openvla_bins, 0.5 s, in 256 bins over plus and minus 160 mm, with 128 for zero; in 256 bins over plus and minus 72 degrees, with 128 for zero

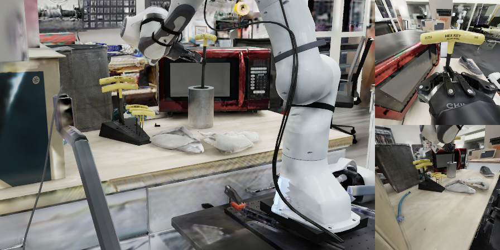R 58 -245 1586, 81 24 54, 50 20 -84, 12. Camera 415, 0 -97 -25

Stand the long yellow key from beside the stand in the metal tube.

134 150 137 125 127 132 0
